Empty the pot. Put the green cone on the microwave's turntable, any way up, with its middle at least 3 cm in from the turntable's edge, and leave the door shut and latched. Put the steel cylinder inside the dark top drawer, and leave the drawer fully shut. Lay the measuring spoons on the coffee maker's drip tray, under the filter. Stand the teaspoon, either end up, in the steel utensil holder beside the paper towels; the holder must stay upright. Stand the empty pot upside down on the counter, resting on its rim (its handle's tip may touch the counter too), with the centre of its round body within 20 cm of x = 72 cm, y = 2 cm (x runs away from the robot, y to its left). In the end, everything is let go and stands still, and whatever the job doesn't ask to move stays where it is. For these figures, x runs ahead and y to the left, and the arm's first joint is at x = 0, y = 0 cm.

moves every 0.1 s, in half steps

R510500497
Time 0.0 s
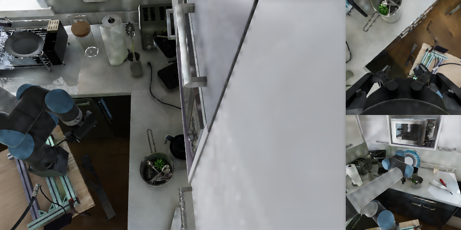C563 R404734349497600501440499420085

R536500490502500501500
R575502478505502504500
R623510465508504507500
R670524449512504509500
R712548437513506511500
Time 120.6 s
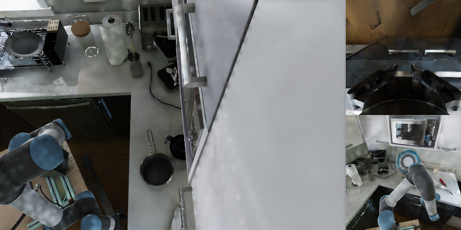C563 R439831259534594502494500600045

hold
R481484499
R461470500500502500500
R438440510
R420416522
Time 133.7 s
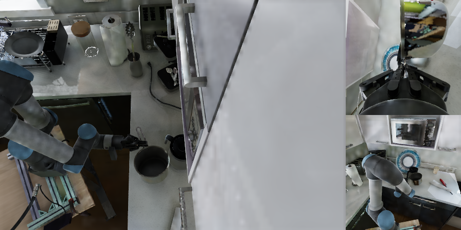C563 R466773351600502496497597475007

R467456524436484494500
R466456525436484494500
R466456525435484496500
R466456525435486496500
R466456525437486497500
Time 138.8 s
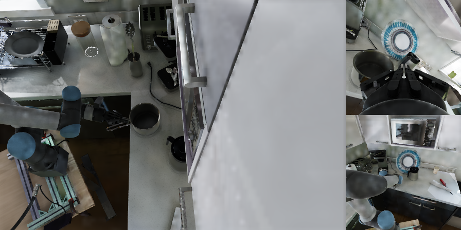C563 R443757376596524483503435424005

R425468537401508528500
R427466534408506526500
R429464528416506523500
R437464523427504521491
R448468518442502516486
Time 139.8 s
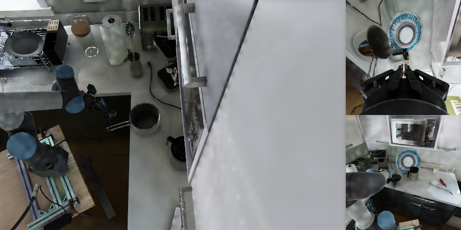C563 R429750382590524464516405475005

hold
hold
hold
hold
hold
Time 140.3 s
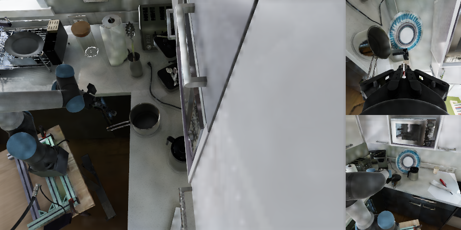C563 R429750382590525464516405475005

hold
hold
R501500498501500498540
R501500498501500498540
R501500498501500498540
R499500497500500500540
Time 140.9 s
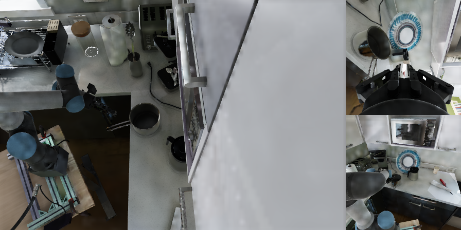C563 R429750382590524464516405475027

R498500499500500500525
R498500499500500500510
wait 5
R503508503496500500500
R508530514489502500500
R514562529479502498500
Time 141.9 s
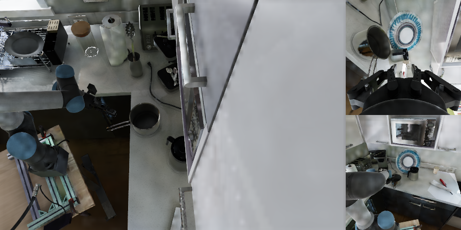C563 R429751383590524464516404476045

R515600544468504498500
R509634555460506499500
R494658558455508500500
R481668555454508501500
R469658546459508501500
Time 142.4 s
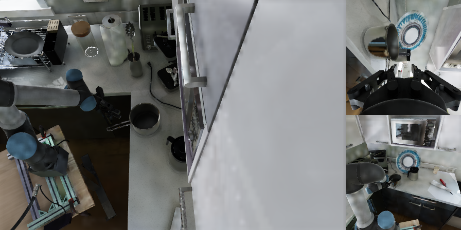C563 R430769390589515457514401495045

R468628533469508503500
R475588520478506502500
R483554511487504501500
R491530507493502502500
R496518505
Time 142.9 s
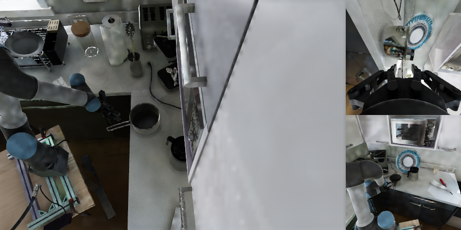C563 R427782393588511453515401506045

R497510503
R499508502
R501504503
hold
hold
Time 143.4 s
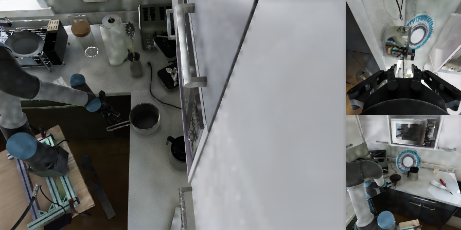C563 R426783393588511453516401506045

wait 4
R528502479499508497500
R581508437497526497500
R607512413495534496500
R595512421496532499500
R568510441496522499500
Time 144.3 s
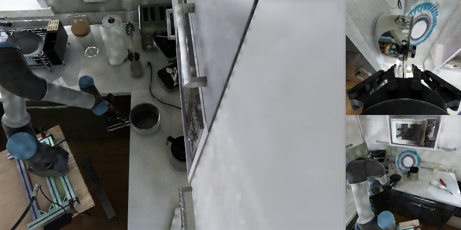C563 R437784386582509444515401506045

R540506464498514499500
R521504480498506499500
R509502488
R505502493
hold
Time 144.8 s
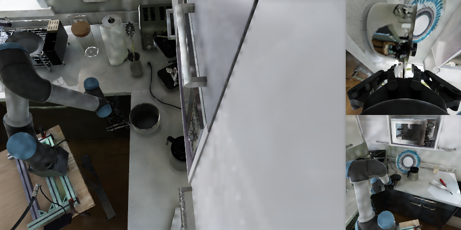C563 R440784383580508440515401506045

hold
hold
hold
hold
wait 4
R497498501500500500460
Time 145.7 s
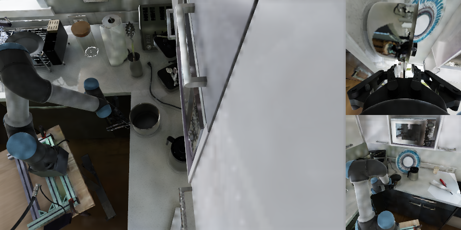C563 R440785382580508440515401506045

R495498502500502500460
R493498502502502501460
R494498500
R496498500502500501470
R500498500500500500486
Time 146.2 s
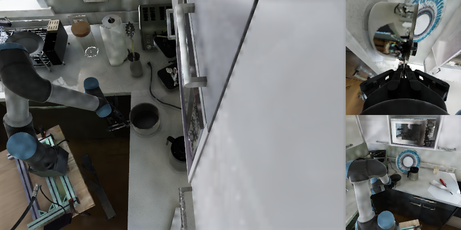C563 R439785383579509440515401506005

R500500500
hold
R500498500
R501496498500500500514
R501494498
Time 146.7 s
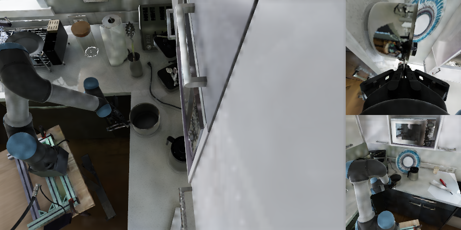C563 R439784383580508440515401506005

R501494498
R501494498500500500495
R501496498500500500485
R501496498500500500481
R501496498500500500481
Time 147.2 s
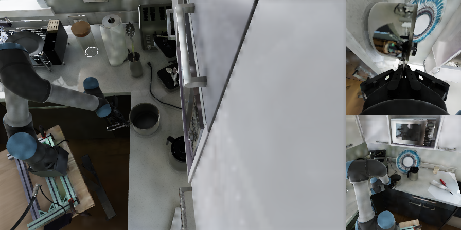C563 R439784383580509440515401506005

R501496498500500500495
R503498499500500500495
R502498501500500500495
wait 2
R504472506503500497495
R507444509506500496495
R509436514520498488495
R511434517533496483495
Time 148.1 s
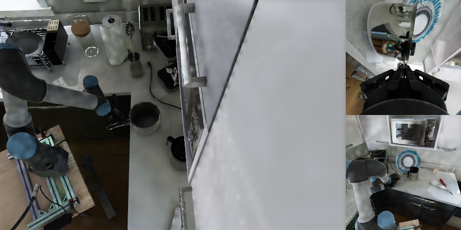C563 R440779383580509441514401504005

R510442519546494477495
R509450521554492472495
R509454521558492471495
R509456521561492470495
R511456521561490470495
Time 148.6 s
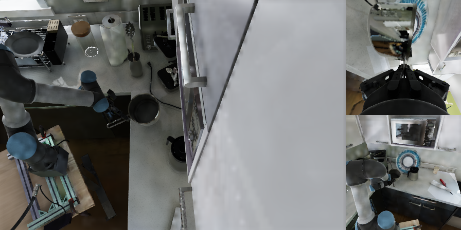C563 R441772386583514447502403478005

R511456521562490468495
R511458521562490468495
R509458521561490470495
R508460518561492470495
R508460518561492470495
